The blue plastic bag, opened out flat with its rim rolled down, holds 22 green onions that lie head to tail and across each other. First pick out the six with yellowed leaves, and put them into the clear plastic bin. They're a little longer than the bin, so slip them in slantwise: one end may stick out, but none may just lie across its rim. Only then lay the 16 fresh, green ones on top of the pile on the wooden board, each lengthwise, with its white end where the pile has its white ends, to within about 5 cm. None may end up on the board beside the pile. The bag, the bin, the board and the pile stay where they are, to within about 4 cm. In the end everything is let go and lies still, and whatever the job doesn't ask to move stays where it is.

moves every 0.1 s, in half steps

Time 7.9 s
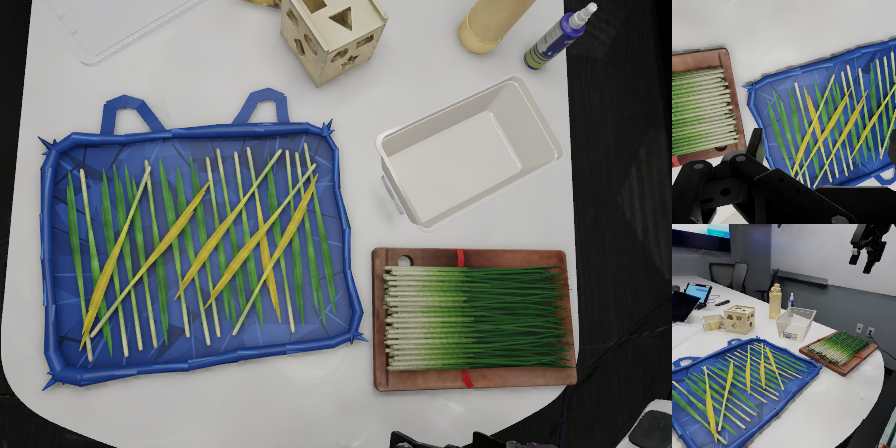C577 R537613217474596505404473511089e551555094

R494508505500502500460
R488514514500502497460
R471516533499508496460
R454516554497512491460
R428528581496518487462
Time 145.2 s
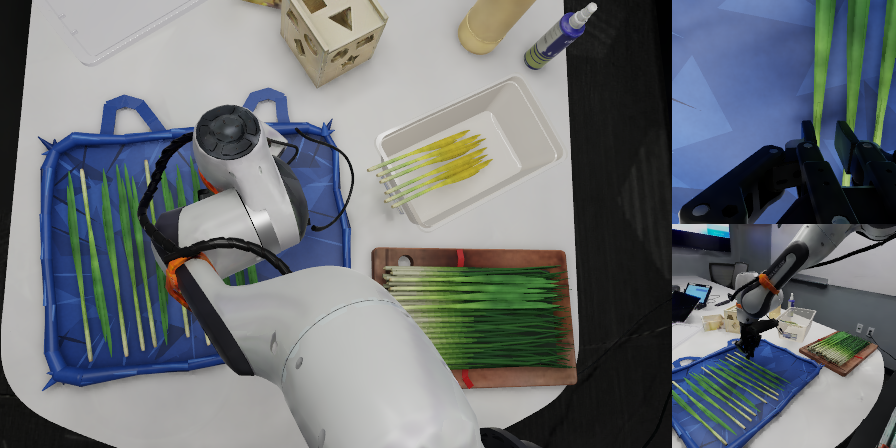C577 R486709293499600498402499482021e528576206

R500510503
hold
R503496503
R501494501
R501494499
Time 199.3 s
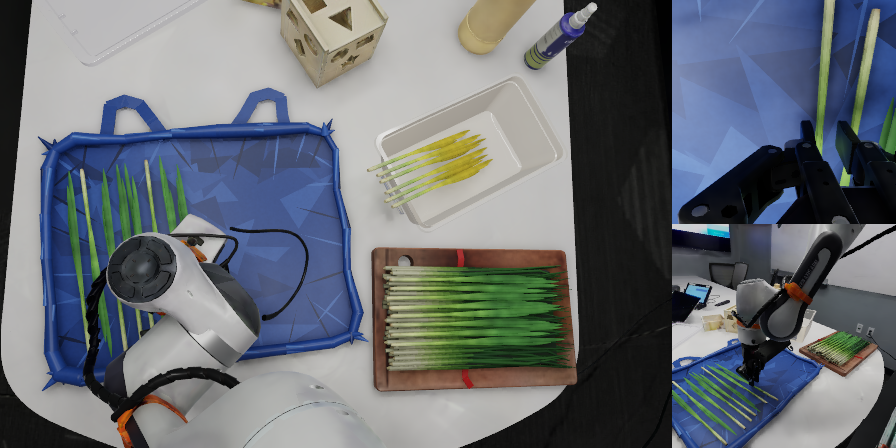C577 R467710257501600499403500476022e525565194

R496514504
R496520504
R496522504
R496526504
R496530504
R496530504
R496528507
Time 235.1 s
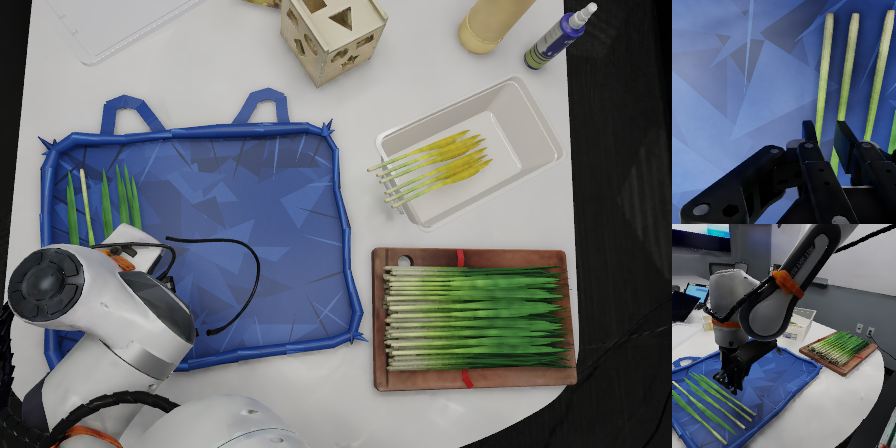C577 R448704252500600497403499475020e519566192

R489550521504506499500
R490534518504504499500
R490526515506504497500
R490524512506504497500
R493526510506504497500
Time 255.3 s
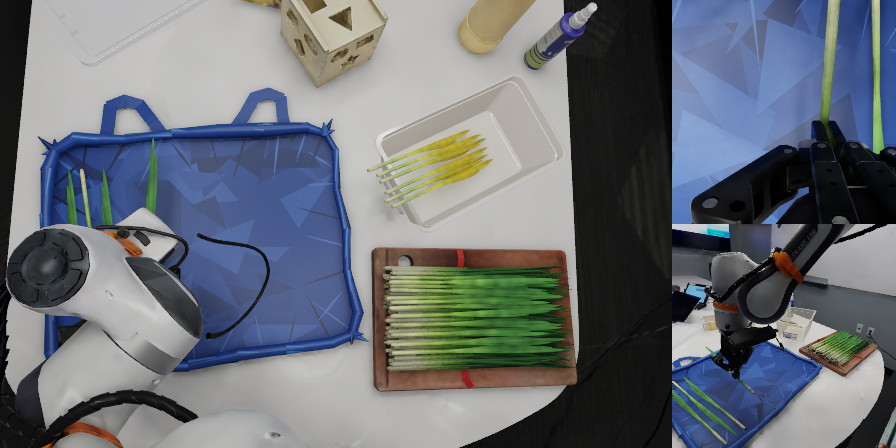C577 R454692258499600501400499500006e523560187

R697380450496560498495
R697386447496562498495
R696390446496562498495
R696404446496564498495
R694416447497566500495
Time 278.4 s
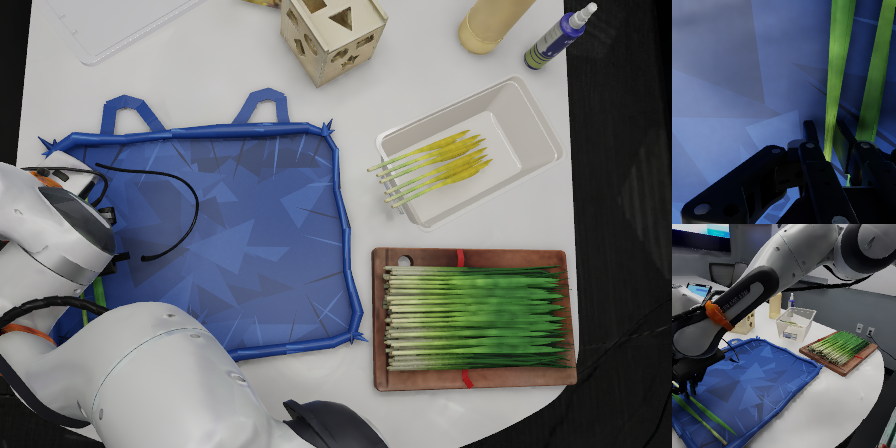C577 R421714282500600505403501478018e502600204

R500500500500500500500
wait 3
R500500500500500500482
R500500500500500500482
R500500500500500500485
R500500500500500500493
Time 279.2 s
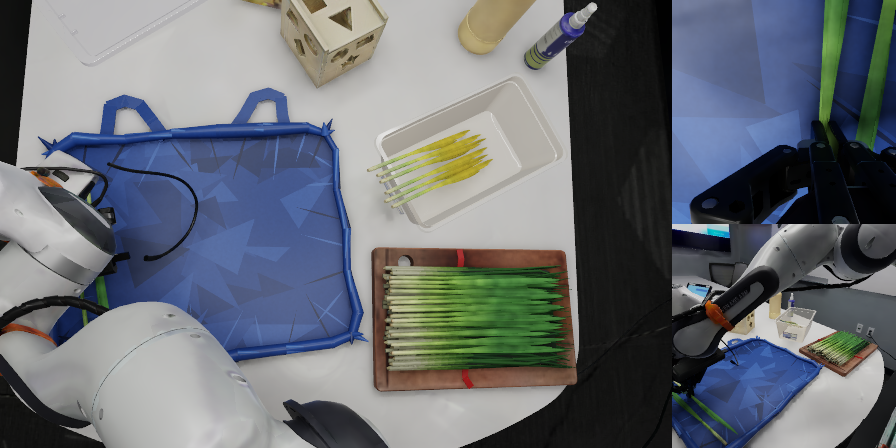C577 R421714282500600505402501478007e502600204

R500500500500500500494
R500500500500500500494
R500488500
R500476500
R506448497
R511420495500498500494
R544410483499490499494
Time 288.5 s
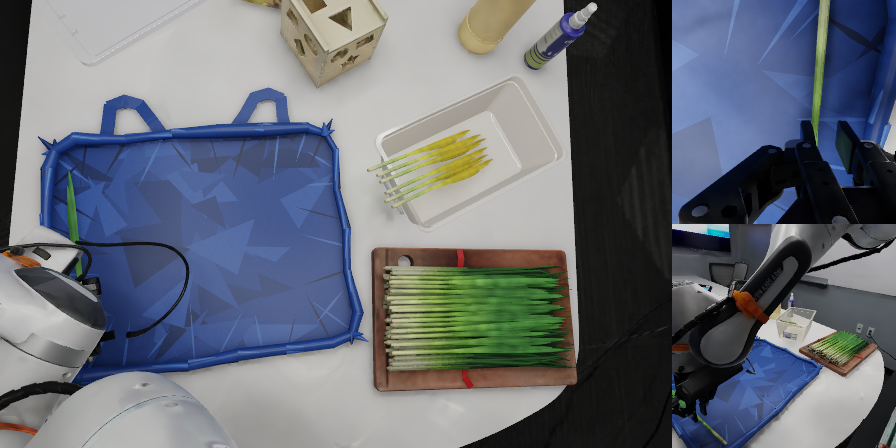C577 R419709252498600499403498477022e506581197

R507510499502502493500
R506506500
hold
hold
hold
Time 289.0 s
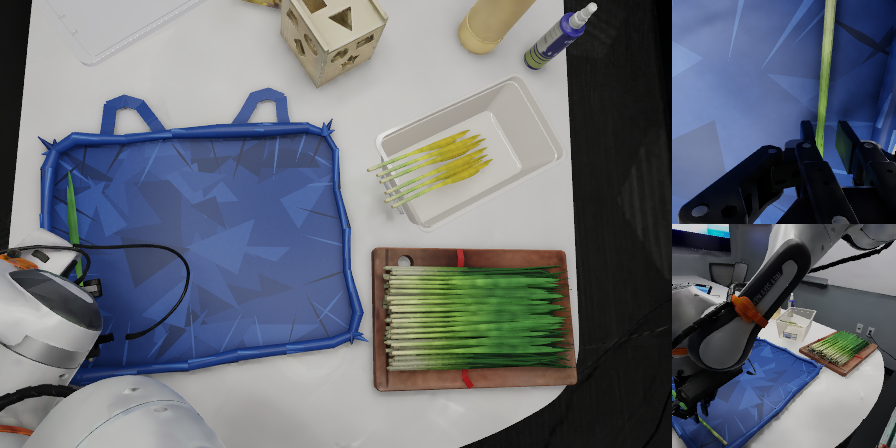C577 R420710252500600500402500478022e504582196

hold
R497504500
R494508500
R494514500
R494518500
R496518498
R496516498
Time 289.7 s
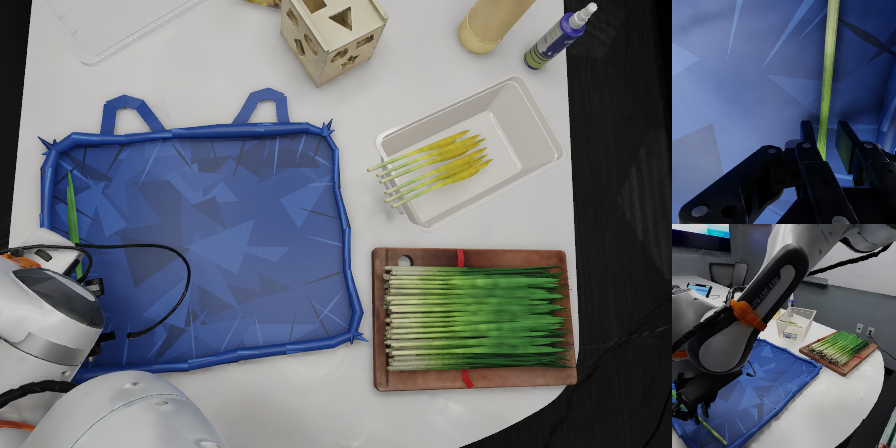C577 R420712252501600499402501478022e504583197

R497514500
R496512501
R496510501
R494508500
R494506500
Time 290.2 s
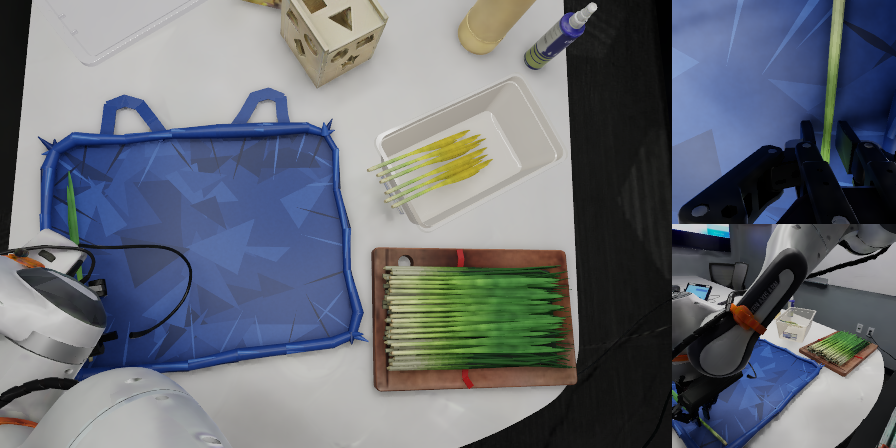C577 R420714252501600499403501478022e504584197

R493502501
R493502501
R493502501
R493502501
R494502503
R496502501
hold
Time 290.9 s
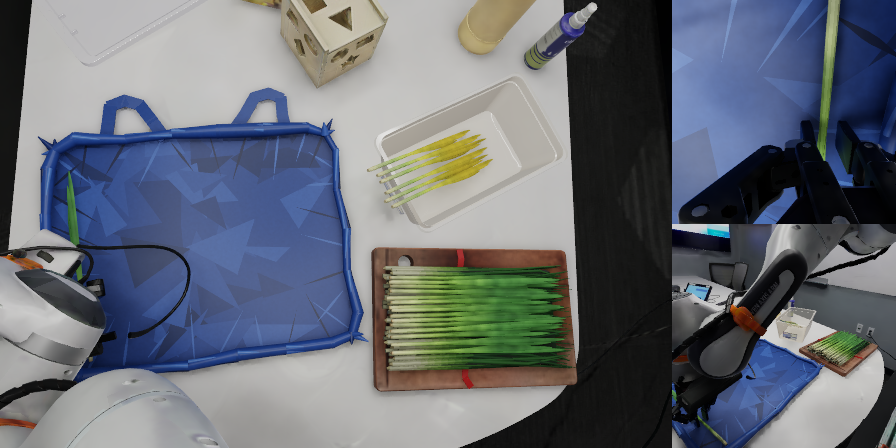C577 R419714252501600500403500478022e503584197

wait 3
R503502497
R503502497
R503502497
R503502497
R503502497
R503502497
R503502497
R503502497
R503502497
R503502497500500500479
R503502497500500500479
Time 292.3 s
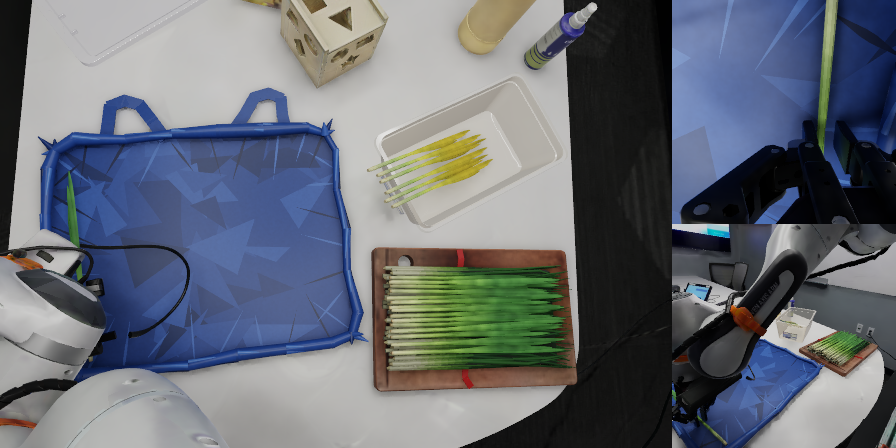C577 R419714252500600500403500478014e503585197

R503502497499500499481
R506498497499500499492
R506498497499500499494
R504498496499500499494
R504498496499500499494
R504498496
R504498496
R504498496
R504486496
R504474496
R510444496499502499495
R514412495499504499495
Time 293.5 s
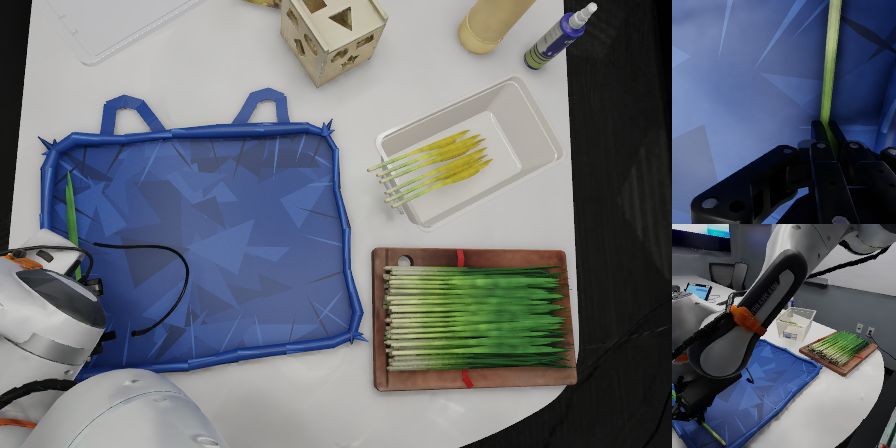C577 R419713253499600500402500478006e504583197

R548382490499518499495
R584362484496532498495
R632362475494548497495
R665366466496560496495
R687376459495566494495
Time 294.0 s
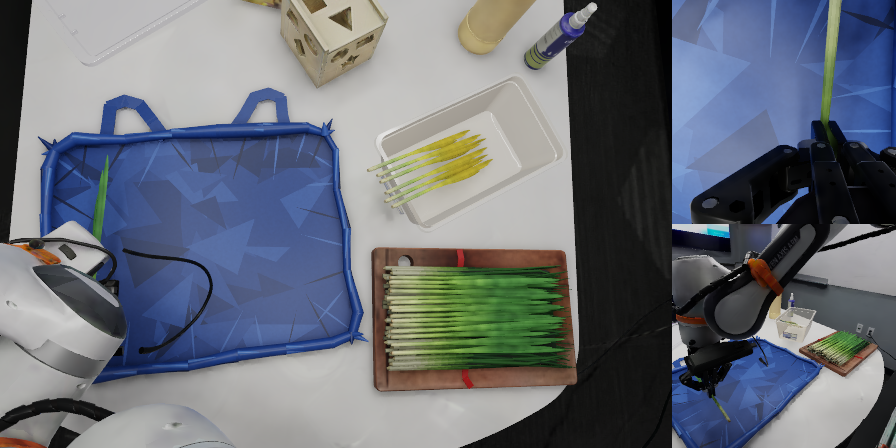C577 R432695254498600500400498503006e513568190

R691382452496570496495
R690390451497572497495
R686394449499572499495
R684402451500574500495
R680410452501574501495
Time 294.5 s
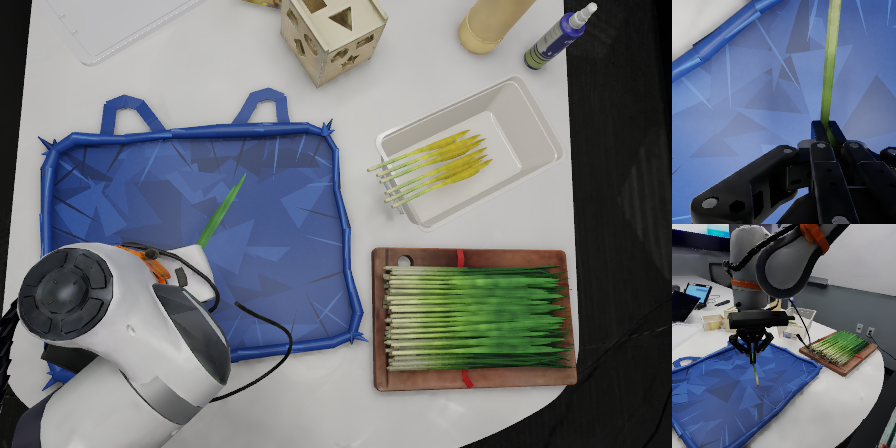C577 R466680251500600499412501548006e529550174

R680420452501576501495
R678430453501576501495
R677444455501576501495
R675456456501576501495
R675472456500572503495
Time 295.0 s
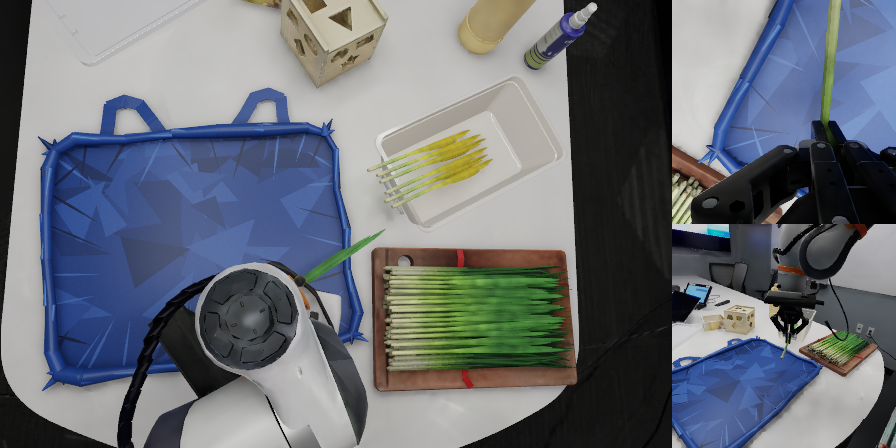C577 R500672246501600499446501584006e542542156

R675484459500566503495
R675498462503558503495
R674506466503552503495
R672514467503542503495
R674520472504536502495
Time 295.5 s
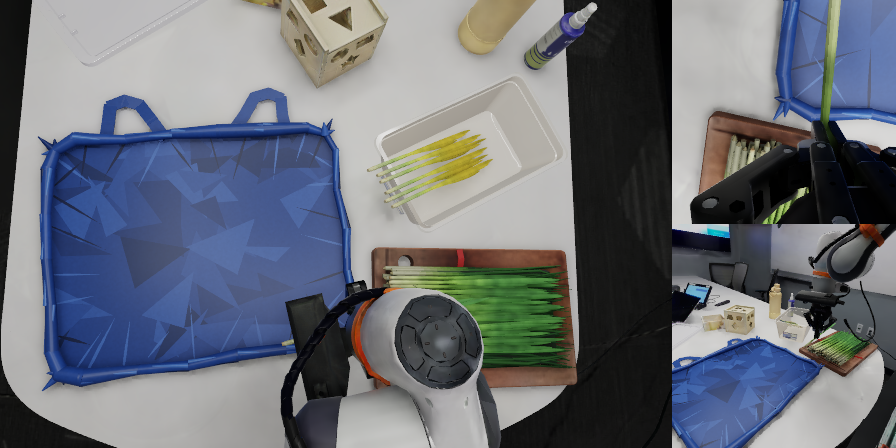C577 R535676240500600498481502598006e549540147

R672526476503528500495
R675530479504520499495
R675534482503512500495
R673540486503508500495
R653552491501504499495
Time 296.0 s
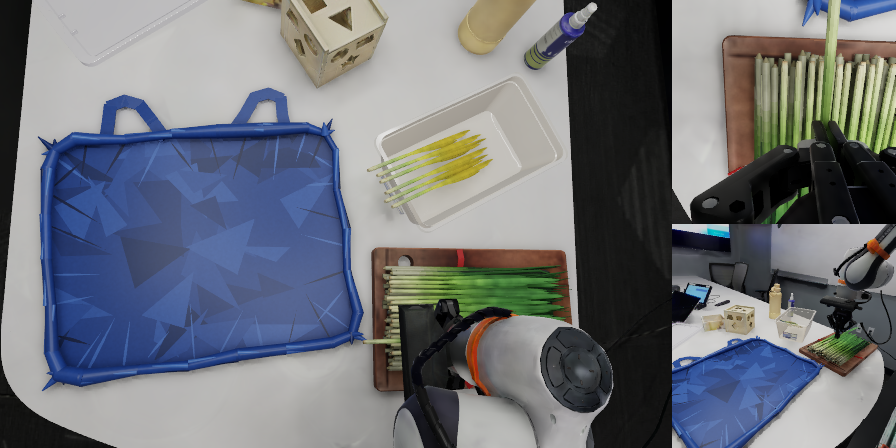C577 R567684235498600500498500600006e553541149

R632564497500502497495
R588574503
R552578509
R525568515499494499495
R512554519500494500495
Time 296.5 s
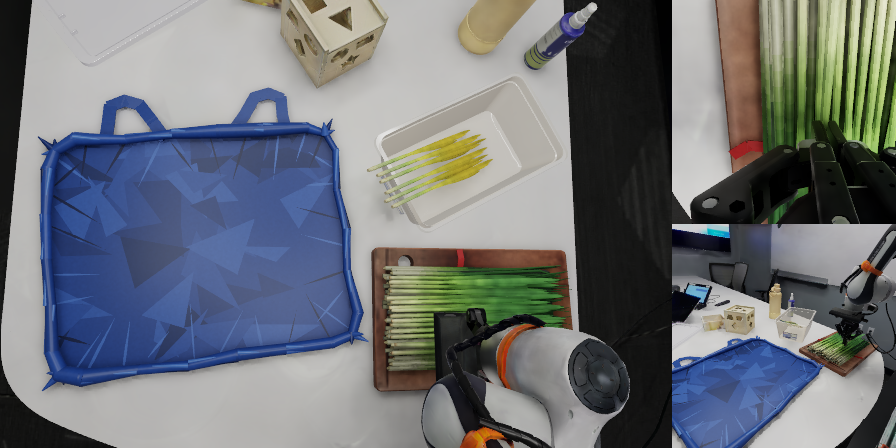C577 R581697232500600500501500600006e556543162

R506530521500494500495
R502510526500492503495
R499498528501492501495
R498490530501492501495
R495490527501492501495
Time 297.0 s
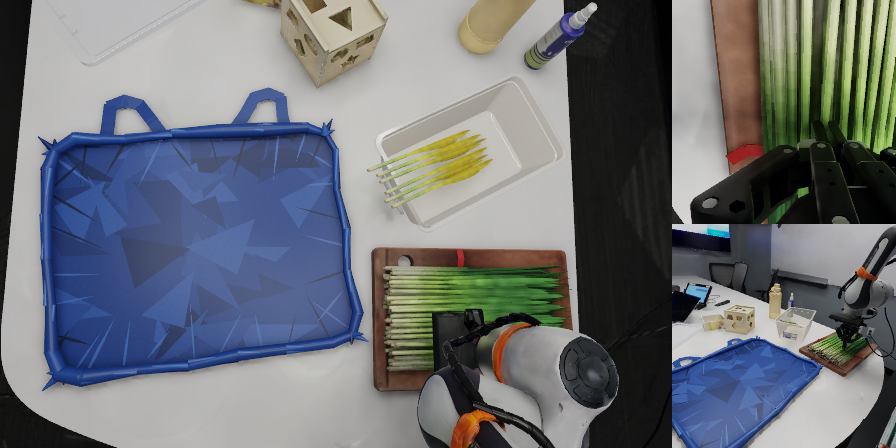C577 R583701232500600500501500600006e556545167

R494490525501492501495
R495492521500494503495
R497496511
hold
R502502496
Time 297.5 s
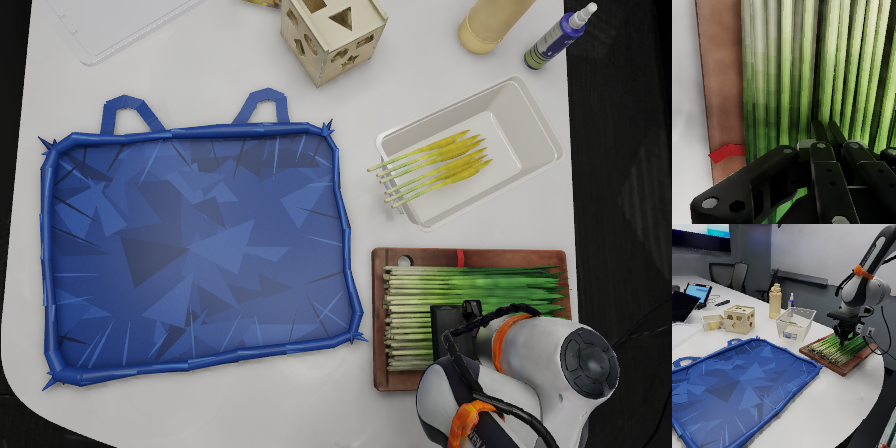C577 R582700236500600501498499600006e556545168

R503502494
R503500494
R502498496
hold
hold
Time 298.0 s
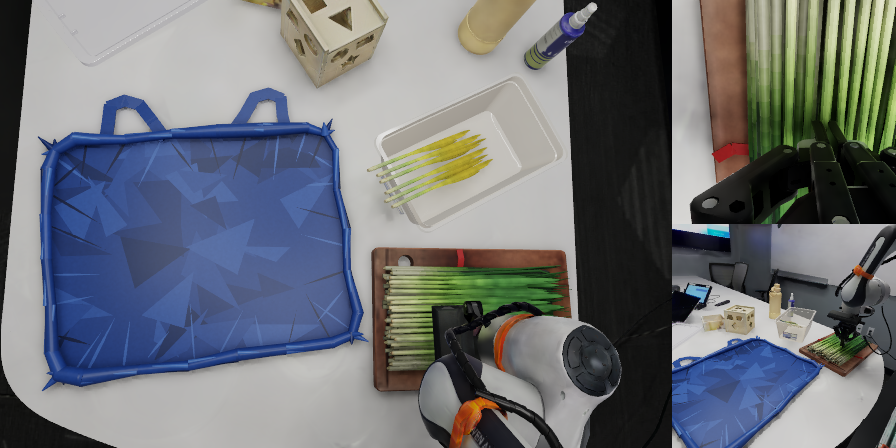C577 R582700235499600500498500600006e556545168

hold
hold
R500498500500500500540
R500498500500500500540
R500484500500500500540
R500472500500500500540
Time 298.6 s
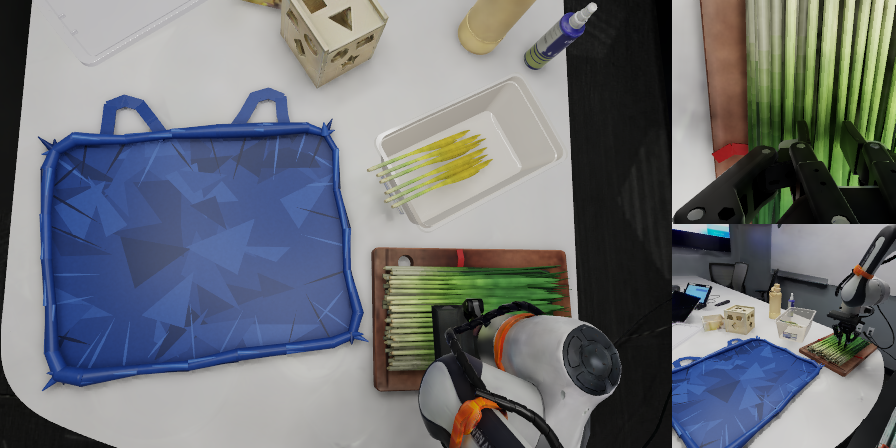C577 R582700235499600499498501600033e556545167

R494438503501500499540
R491410503501500499540
R464394512501502499540
R437388521501504499531
R393402535503504497521
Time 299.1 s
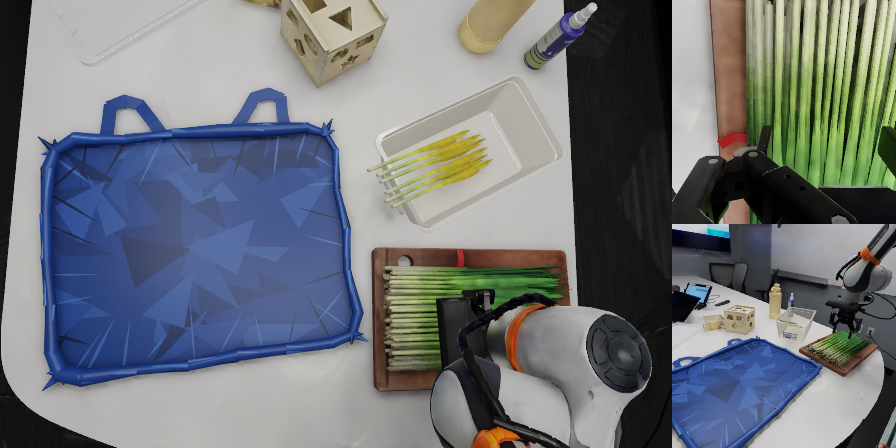C577 R577685238498600499497501600083e554542155

R360418546503502497511
R337436557
R330448561
R328460565
R328468568499506499500
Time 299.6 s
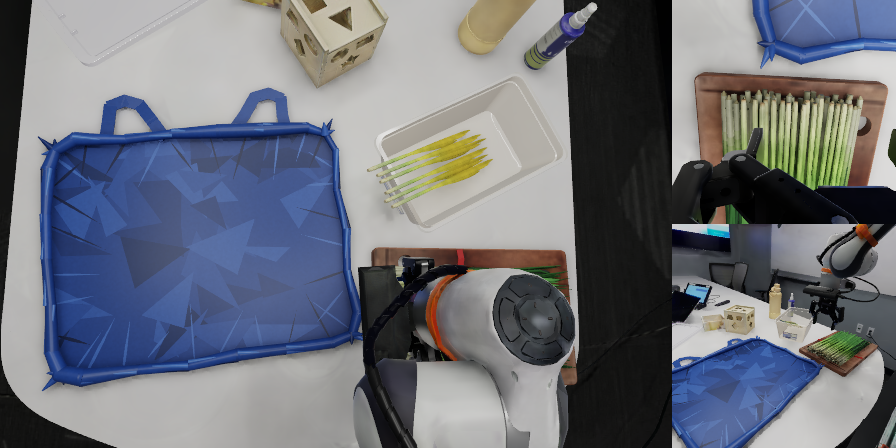C577 R547672248500600501495499600089e549541150

R326478572497508500500
R325488576497508500500
R325500579496506501500
R323510581496506501500
R340518575496506501500
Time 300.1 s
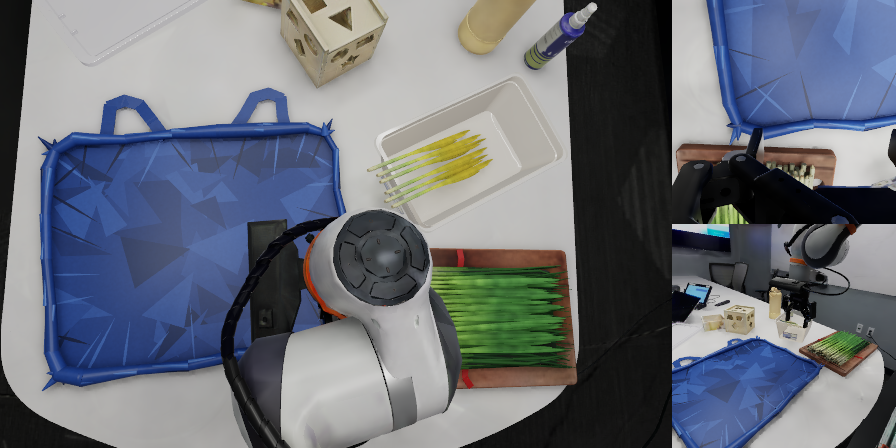C577 R515667260500600501495499600089e544542159

R356522569497506500500
R393522556497506500500
R424520544497506497500
R458518531497506497500
R478516521499506496500
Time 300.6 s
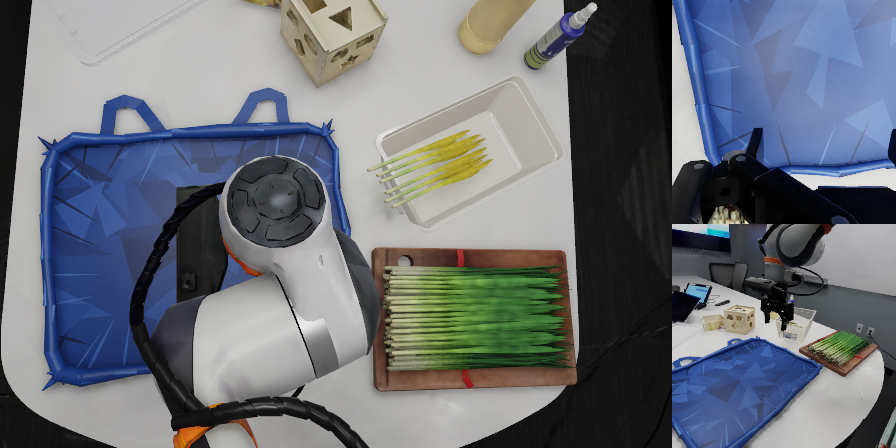C577 R498668267498600500496500600089e540546170

R491514514499506496500
R496514507500504497500
R497514506
R496514504
R496512504
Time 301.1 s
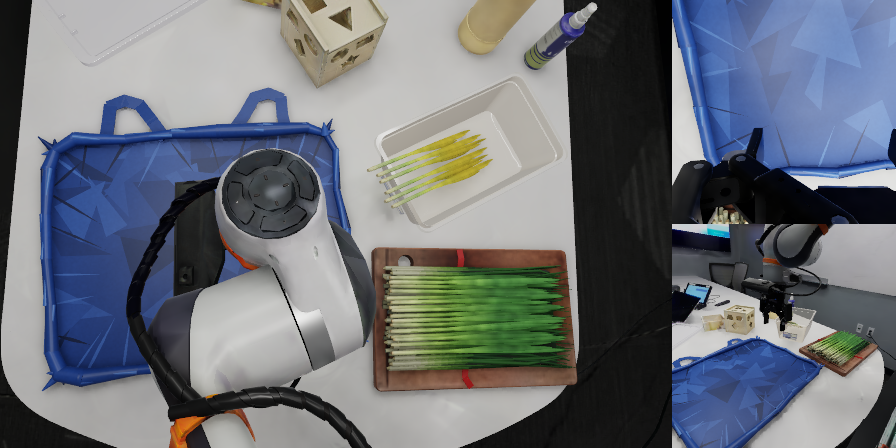C577 R498669268499600499497501600089e539547171

R496510504
R497506506
R500502506
R503500506
R503498503
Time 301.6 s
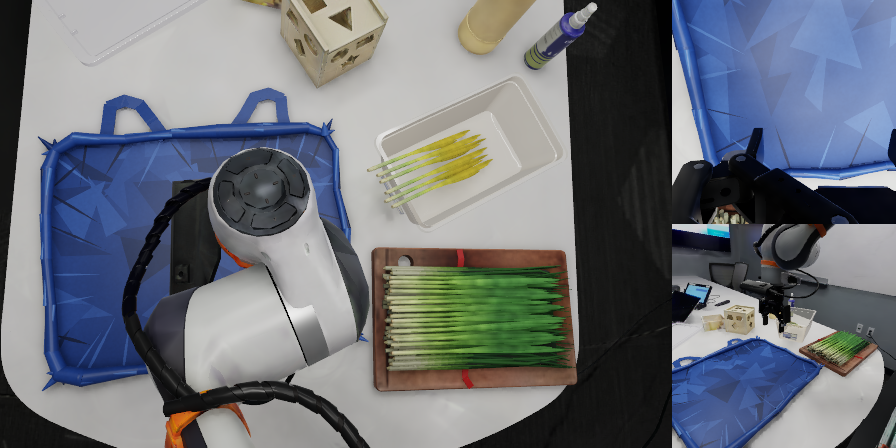C577 R497670269499600499498501600089e539547172

hold
hold
hold
hold
hold
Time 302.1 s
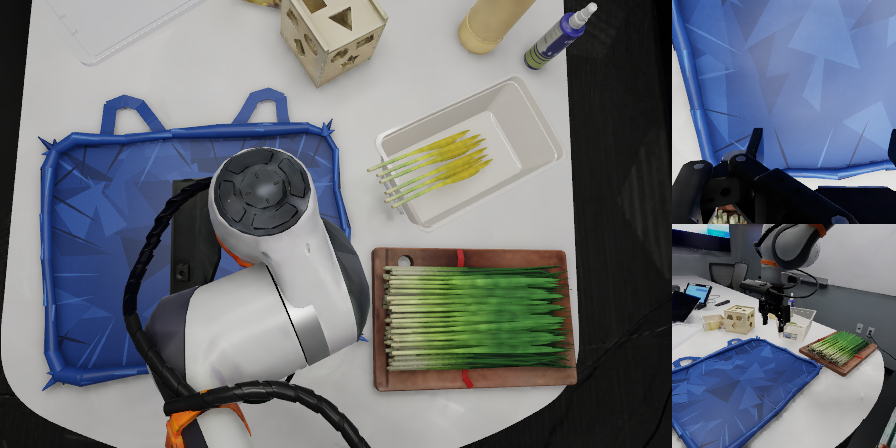C577 R497670269499600500498500600089e539547172

hold
hold
hold
hold
hold
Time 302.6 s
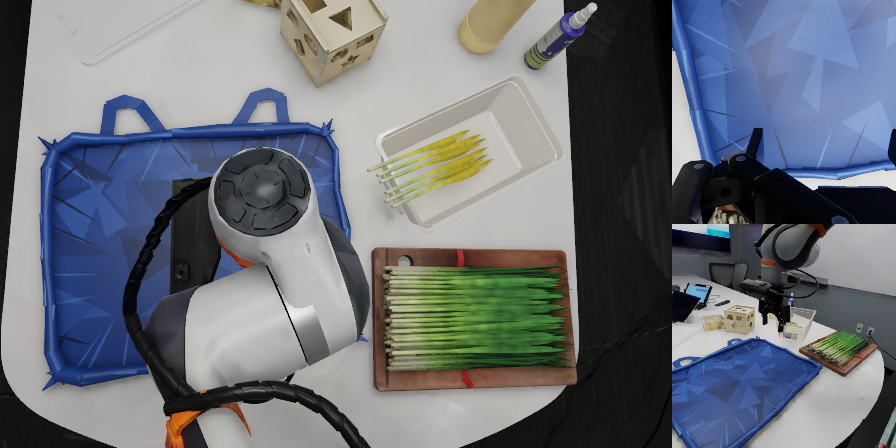C577 R497670269499600500498500600089e539547172

hold
hold
hold
hold
hold
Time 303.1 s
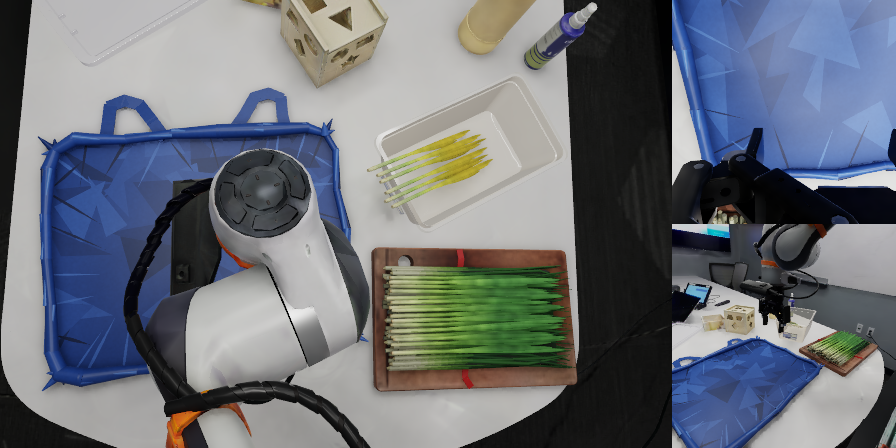C577 R497670269499600500498500600089e539547172

hold
hold
hold
hold
hold
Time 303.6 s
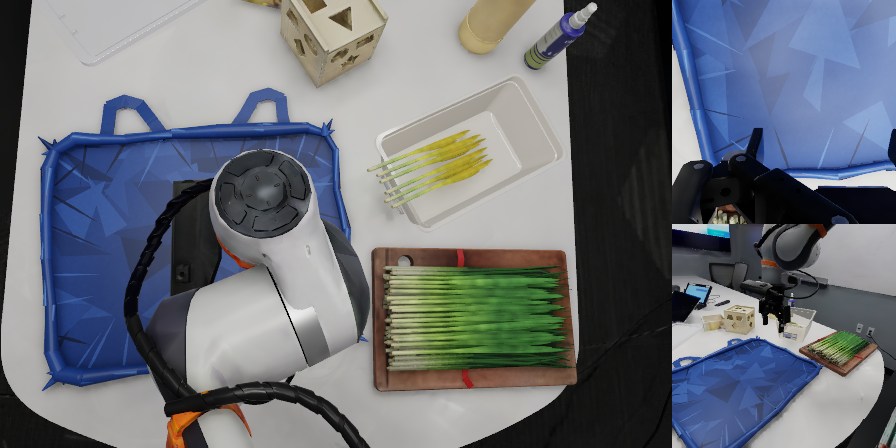C577 R497670269499600500498500600089e539547172

done
